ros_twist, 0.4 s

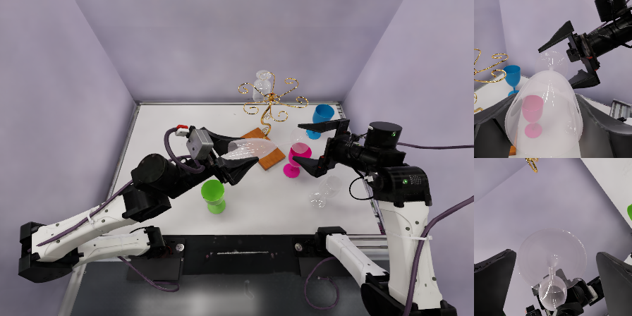R 216 -169 388, 67 60 -43, -58 6 -82, 85. L 153 -16 449, 45 -86 26, -89 -45 7, 52. Camera -110 10 853, 51 0 -86, 0 -100 0

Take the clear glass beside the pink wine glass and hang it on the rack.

right_twist: {linear: {x: -0.001, y: 0.000, z: 0.001}, angular: {x: 0.00, y: 0.01, z: 0.00}}
right_gripper: {position: 0.053}
left_twist: {linear: {x: 0.000, y: 0.000, z: 0.000}, angular: {x: 0.00, y: 0.00, z: 0.00}}
left_gripper: {position: 0.040}
